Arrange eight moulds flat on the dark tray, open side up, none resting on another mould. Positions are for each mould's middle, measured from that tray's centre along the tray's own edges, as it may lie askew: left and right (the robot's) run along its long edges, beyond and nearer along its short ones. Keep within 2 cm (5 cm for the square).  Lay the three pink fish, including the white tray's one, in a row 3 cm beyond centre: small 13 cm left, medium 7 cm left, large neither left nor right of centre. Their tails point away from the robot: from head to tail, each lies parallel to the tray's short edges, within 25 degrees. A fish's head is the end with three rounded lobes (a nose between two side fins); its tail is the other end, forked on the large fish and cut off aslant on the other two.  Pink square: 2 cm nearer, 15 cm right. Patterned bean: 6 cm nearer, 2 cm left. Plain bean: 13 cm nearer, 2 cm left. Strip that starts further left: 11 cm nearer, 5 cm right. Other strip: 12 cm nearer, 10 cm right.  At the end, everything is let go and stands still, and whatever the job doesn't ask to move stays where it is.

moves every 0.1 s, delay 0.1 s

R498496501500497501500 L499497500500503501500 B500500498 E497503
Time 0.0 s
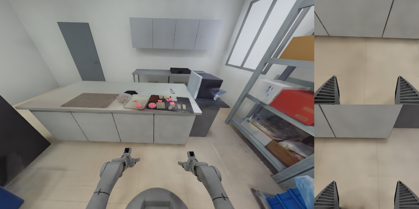C532 R565712341507588547600495495118e554606231 L450706353501584555600500498119e434605234 E500533

R497492502499494503500 L498494501499506503500
R493484504497486502500 L495488500497515503500
R491476507497479500500 L492482501497521502500
R491465512496472498500 L483474503496528503500
R491459513495467496500 L483470503495535503500
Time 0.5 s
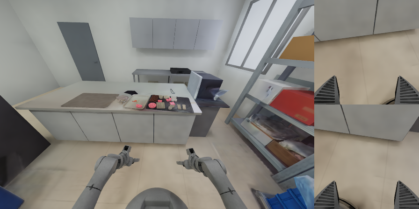C532 R560703342490591541597499526118e569605236 L450700352516586548595501467119e419599241 E500533

R495454517496464495500 L477465506495537505500
R497452518497464495500 L475464508496538507500
R499450521498464493500 L474462510497538507500
R497449524499463493500 L473461512498538507500
R496446529501463494500 L473460514500538508500
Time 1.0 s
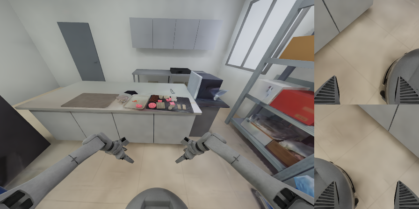C532 R554682346474595518558501581118e598593260 L444684350534592520551499414119e393576263 E500533

R496444532502464493500 L475459515501538507500
R492444531502464493500 L478459515502538507500
R488443531503464494500 L481460515502538507500
R486444528504463495500e497458551 L484461512503538507500e500465532
R482446524503462495500e498445553 L484461512504538507500e499451535
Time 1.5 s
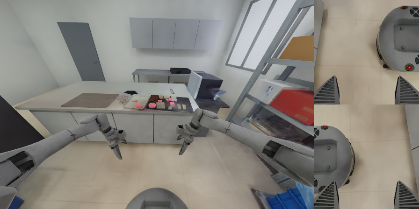C532 R550660356479598500495499600118e604573287 L435668351528596495483500401119e389557280 E500533

R483442528505463495500 L482456516505538506500
R483438533507463496500 L482450523507538505500
R481440528507462496500 L486452519507538504500
R480440528508462496500 L486453518507538504500
R479441525508461497500 L486455516508538504500
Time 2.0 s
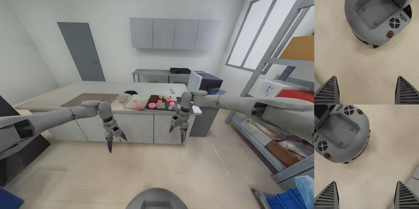C532 R542636368491599494433498575118e599546308 L428651352513598486424501435119e390537293 E500533

R479444522508461497500 L486457514509539504500
R480448519507462497500 L487461509508538502500
R481451516507463498500 L487466505506538502500
R484458513506469499500 L489472504505532501500e500477500
R488467509505474499500e480474506 L492476504505526500500e499478499
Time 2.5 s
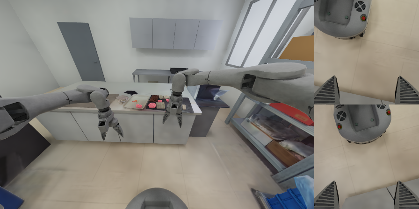C532 R529612378496600501402495520118e587526317 L421635355502600493400502495119e390526294 E500533

R493478507504483499500e486478503 L493478508505517500500
R493483506503489500500 L496487503503510500500
R497492503501495500500 L498495500501505501500
R499497501 L498498500e501494501
R499498500e499494500 Le501494501
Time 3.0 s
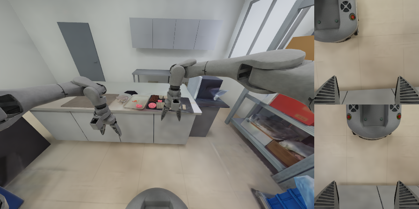C532 R526606380496600503400496502118e583519319 L419630356501600496401501512119e390521294 E500533

R499498500e499494500 L500497503
R498497501
R499498500
hold
hold
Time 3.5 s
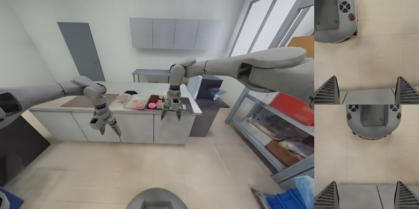C532 R526606380496600504400496502118e582518319 L419629356501600497401501513119e390520294 E500533

hold
B505500499
B510501498
B515502497
B519502497
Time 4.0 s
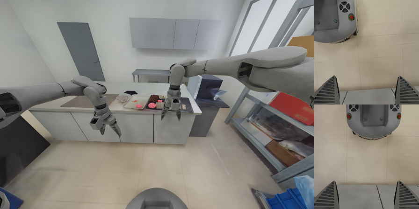C532 R526606381496600504400496502118e582518320 L419629357501600497401501513119e390520295 E500533

B521503497
B522503497
B522503497
B522503497
B522503497
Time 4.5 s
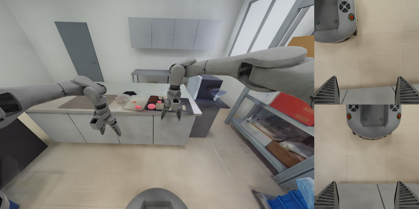C533 R528608380496600504400496502118e584521318 L421632357501600497401501513119e392523295 E500533

B522504497
B522504497
B522504497
B523504497
B523504497
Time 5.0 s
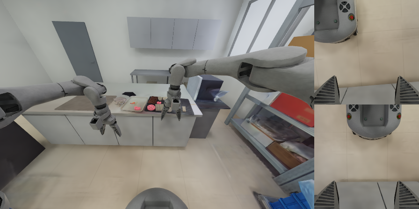C532 R528607378496600504400496502118e584520317 L420631355501600497401501513119e392521293 E500533

B523504497
B522504497
B522503497
B522503497
B522503497
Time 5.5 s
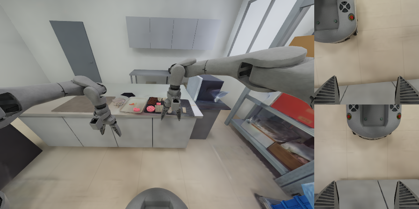C532 R530612383496600504400496502118e586525322 L423635359501600497401501512119e394526297 E500533

B522504497
B522504497
B522504497
B523504498
B523504497
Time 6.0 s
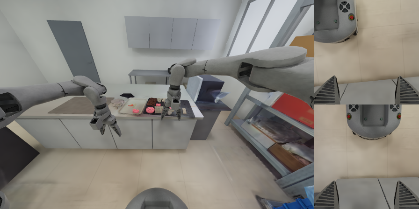C532 R526609379496600504400496503118e582522317 L419633356501600497401501514119e389524294 E500533

B523504497
B522504497
B522504497
B522503497
B522503497
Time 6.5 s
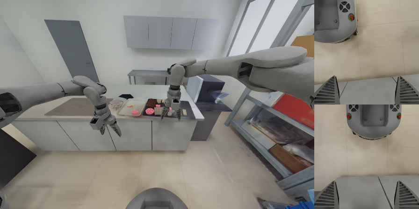C533 R527610377496600504400496501118e584523317 L420633352501600497401501512119e392524290 E500533

B522503497
B522504497
B522504497
B522504497
B523504497
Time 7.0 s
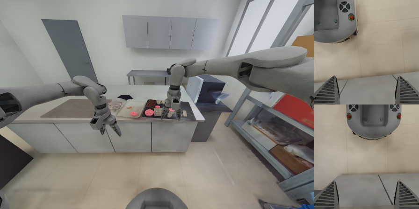C532 R529608379496600504400496501118e586520319 L422631355501600497401501512119e393522293 E500533

B523504497
B523504497
B522504497
B522504497
B522504498
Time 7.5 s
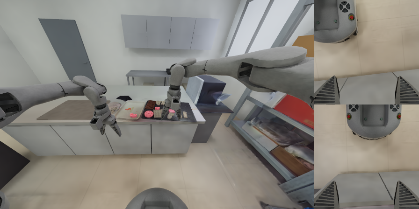C533 R525608374496600504400496502118e581520313 L417631351501600497401501513119e389522289 E500533

B522503497
B522503497
B522503497
B522504497
B522504497
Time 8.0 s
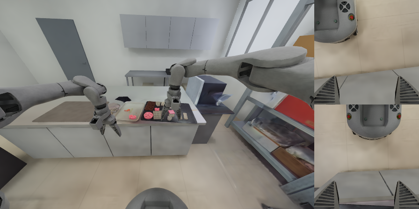C532 R528610382496600504400496502118e584523321 L421633359501600497401501513119e392524297 E500533

B523504497
B523504497
B523504497
B522504497
B522504497
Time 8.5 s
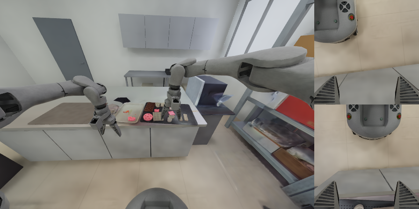C532 R528609376496600504400496502118e584521315 L421632353501600497401501513119e392523291 E500533

B522504497
B522504497
B522504497
B522504497
B522503497
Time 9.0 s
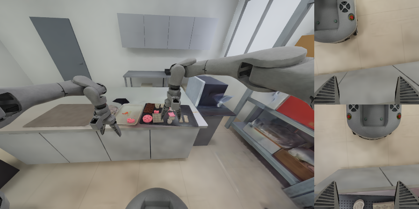C533 R526611382496600504400496502118e583523321 L419634358501600497401501513119e391525296 E500533

B522503497
B522503497
B522504497
B522504498
B523504497
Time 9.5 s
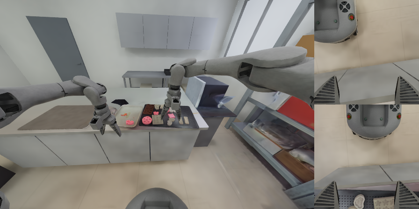C533 R529609378496600504400496502118e586521318 L422632355501600497401501513119e394523293 E500533

B523504497
B523504497
B522504497
B522504497
B522504497
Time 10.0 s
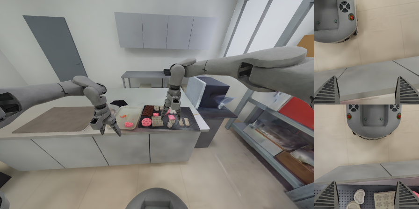C532 R529608378496600504400496503118e585521316 L421632355501600497401501514119e392523294 E500533

B522504497
B522504497
B522504497
B522504497
B522503497
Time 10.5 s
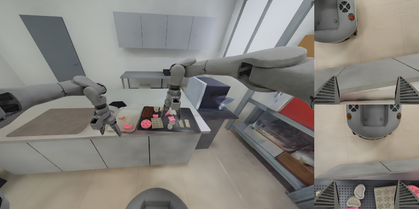C532 R527607379496600504400496502118e583519318 L420630356501600497401501513119e391521294 E500533

B522503497
B522503497
B522504497
B523504497
B523504497
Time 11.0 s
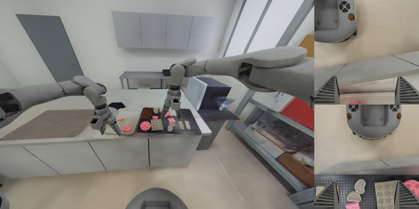C533 R525610380496600504400496502118e582522319 L418633357501600497401501513119e389524295 E500533

B523504497
B522504497
B522504497
B522504497
B522504497
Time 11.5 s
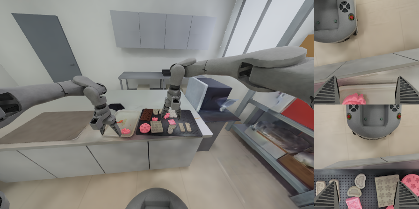C533 R529609379496600504400496501118e585521318 L422632355501600497401501512119e393523292 E500533

B522504497
B522504497
B522504497
B522503497
B522503498
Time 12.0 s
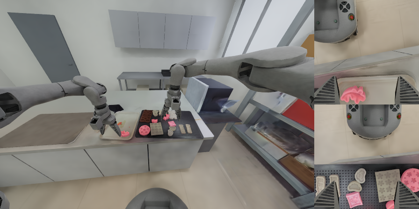C532 R527607379496600504400496501118e584520318 L420631354501600497401501512119e392521292 E500533

B522503497
B522503497
B522503497
B522503497
B523503497
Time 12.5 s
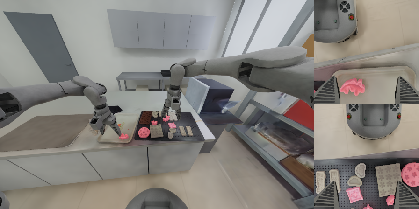C532 R528608380496600504400496502118e584520319 L421631356501600497401501513119e392522294 E500533

B523503497
B523503497
B522503497
B522503497
B522503497
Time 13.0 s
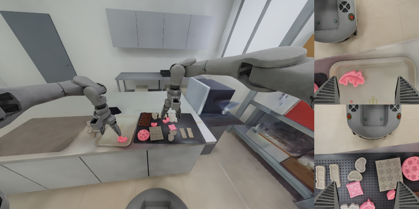C532 R530607376496600504400496502118e586519314 L422630352501600497401501513119e393521290 E500533

B522503497
B522503497
B522503497
B522503497
B522503497
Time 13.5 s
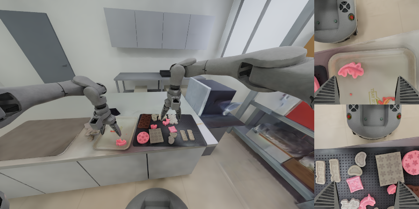C532 R524606377496600504400496502118e580519315 L417630354501600497401501513119e388520292 E500533

B523503497
B523503497
B523503497
B523503497
B522502498
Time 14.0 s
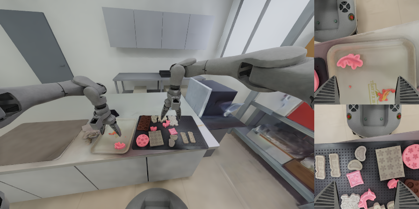C532 R527608379496600504400496502118e583521318 L420632355501600497401501513119e391522293 E500533

B522502497
B522502497
B522502497
B522502497
B523502497
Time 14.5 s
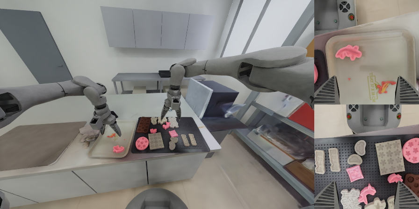C533 R525607380496600504400496502118e581519319 L418630357501600497401501513119e389521294 E500533

B523502497
B523501497
B523501497
B522501497
B522501497
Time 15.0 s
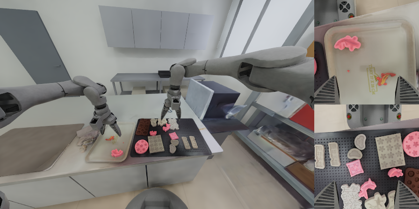C533 R528608378496600504400496502118e584521317 L421632354501600497401501512119e392523291 E500533

B517501498
B512501499
B508500499
hold
hold
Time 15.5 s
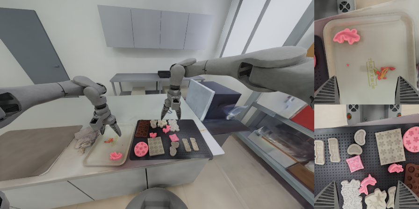C533 R527609379496600504400496501118e584522318 L420633355501600497401501512119e392523292 E500533

hold
hold
hold
R507507498500495500460
R513513496500489500460
R525530491500481500469
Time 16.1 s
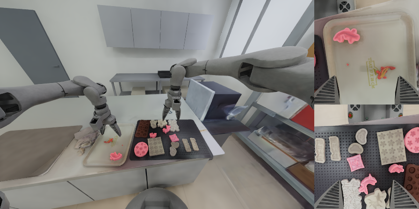C533 R529611378496600504400496494075e585524317 L420633355501600497401501512119e392523292 E500533

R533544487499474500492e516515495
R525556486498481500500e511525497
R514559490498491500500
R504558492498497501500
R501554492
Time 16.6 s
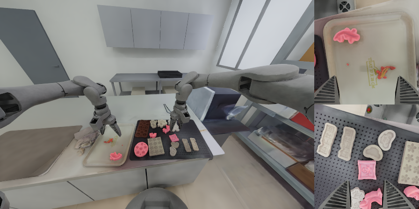C533 R538636375496600503406497467067e589534316 L420633355501600497401501512119e392523292 E500533

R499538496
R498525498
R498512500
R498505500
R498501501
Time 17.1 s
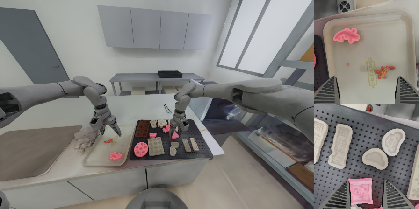C533 R538648374495600502406496467067e588542315 L420633355501600497401501512119e392523292 E500533

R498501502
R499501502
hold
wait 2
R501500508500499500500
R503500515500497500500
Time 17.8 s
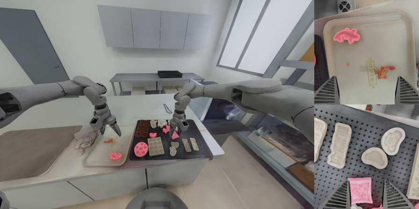C533 R538648376495600503406496467067e586543316 L420633355501600497401501512119e392523292 E500533

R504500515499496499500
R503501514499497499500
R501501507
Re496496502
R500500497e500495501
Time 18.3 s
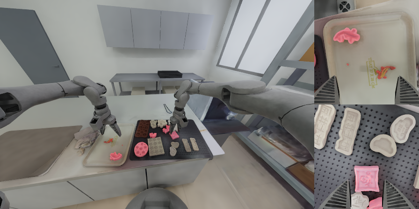C533 R539649381496600502407496464067e579544318 L420633355501600497401501512119e392523292 E500533

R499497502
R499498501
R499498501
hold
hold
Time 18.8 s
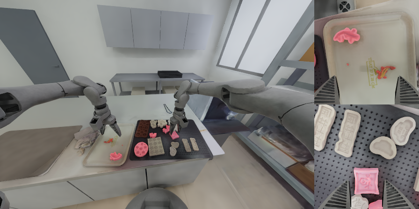C533 R539648382496600502407497463067e579544318 L420633355501600497401501512119e392523292 E500533

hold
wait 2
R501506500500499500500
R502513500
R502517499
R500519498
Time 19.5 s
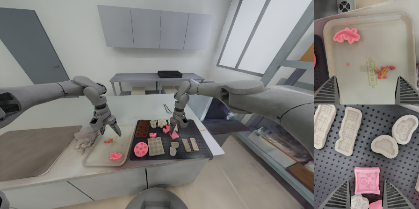C533 R539651382495600502407497463067e578544318 L420633355501600497401501512119e392523292 E500533

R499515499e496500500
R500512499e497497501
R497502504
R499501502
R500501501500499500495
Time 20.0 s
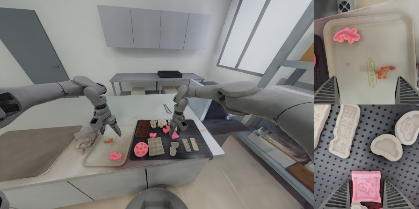C533 R539656382495600502407496463067e577545318 L420633355501600497401501512119e392523292 E500533

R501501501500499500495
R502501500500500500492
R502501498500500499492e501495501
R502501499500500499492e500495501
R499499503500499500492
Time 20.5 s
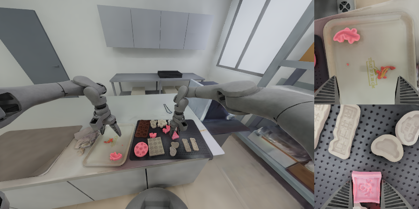C533 R539656382496600502408497462054e577545318 L420633355501600497401501512119e392523292 E500533

R500500501500500500492
R499500497500500500492
R499501498500500501495
R501500502500501500495
R502499502500500500506
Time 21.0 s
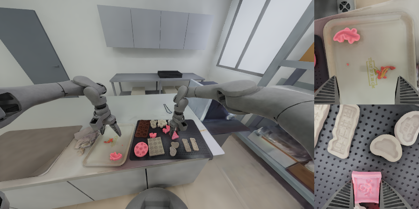C533 R539656382495600502407496462053e577544318 L420633355501600497401501512119e392523292 E500533

R500500500
hold
hold
hold
R500493499
R500485500
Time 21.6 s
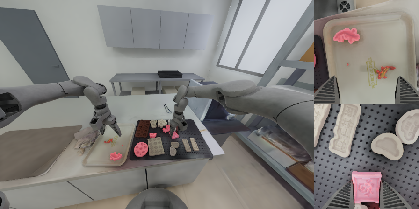C533 R539656382495600502408496462053e578543318 L420633355501600497401501512119e392523292 E500533

R508479500500504500500
R515475500501508500500
R534484501501517500500
R548494503501524500500e541486488
R548502503501523500500e536492487
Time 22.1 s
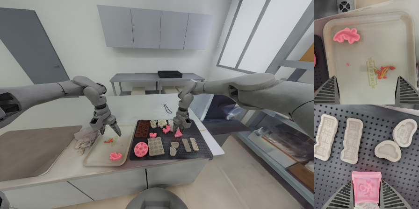C533 R552649380496600501402496483053e587538316 L420633355501600497401501512119e392523292 E500533

R538503505502520500500
R523512502501512500500
R510518502501505500500
R502517501
R501513500
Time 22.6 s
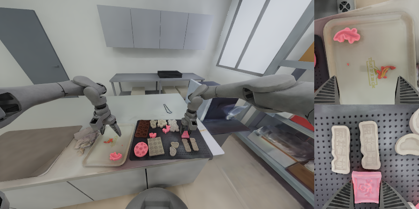C533 R564653380496600504400496500053e596538312 L420633355501600497401501512119e392523292 E500533

R500509501
R499506501
R499504501500501500514
R499503501500501500512
R499502501500500500508
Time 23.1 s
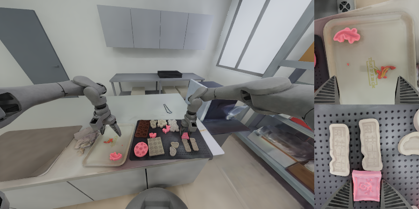C533 R564655381497600504400497501062e595540312 L420633355501600497401501512119e392523292 E500533

hold
hold
hold
hold
hold
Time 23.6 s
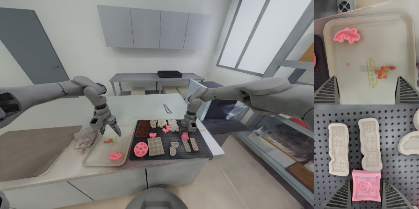C533 R564656381497600504400497501063e595539312 L420633355501600497401501512119e392523292 E500533

hold
R500493500
R500486500
R496477503501502500500
R493472505502504500500
R480481513504510500495
R469491520506515500495
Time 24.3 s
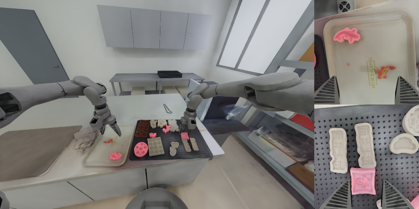C533 R560647382497600506400496508062e595536313 L420633355501600497401501512119e392523292 E500533

R454497525508521498492
R443497529509525498492
R444500526508523497492
R451503521507521497500
R465504514505515498500
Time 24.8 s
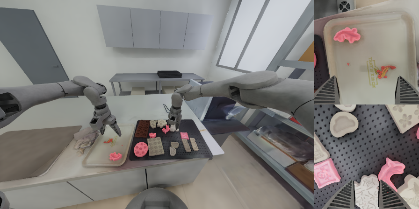C533 R537645394506598520411496546049e584537317 L420633355501600497401501512119e392523292 E500533

R478505508503509498500
R490503503501504499500
R496501499
hold
hold
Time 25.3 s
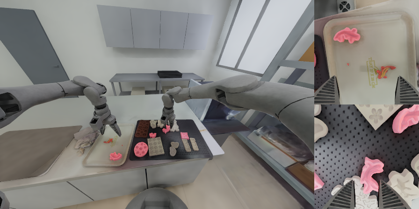C533 R532646396509597522414496552049e575541319 L420633355501600497401501512119e392523292 E500533

R500504500
R499508500499502500500
R499510500
R498511498
R498509498
R499507499e497497501
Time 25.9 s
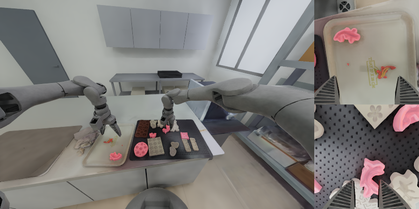C533 R532651396509597521416496554049e574543319 L420633355501600497401501512119e392523292 E500533

R500504499e498495501
R498498502
R499498501501500500495
R499498501500500500495
R501498502500500500492
